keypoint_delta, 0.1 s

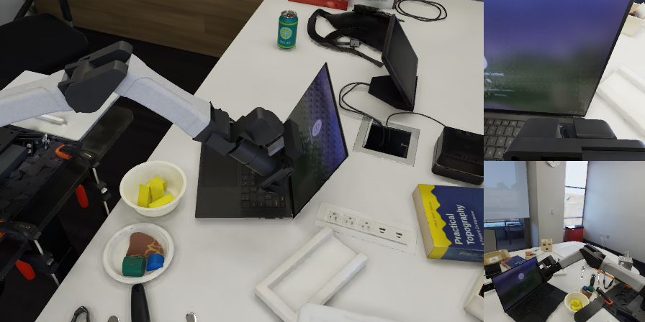R 92 797 687, 72 70 3, 4 0 -100, 0. Camera 845, 0 71 70, 100 0 0

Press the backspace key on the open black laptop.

R485529500493507500493507500
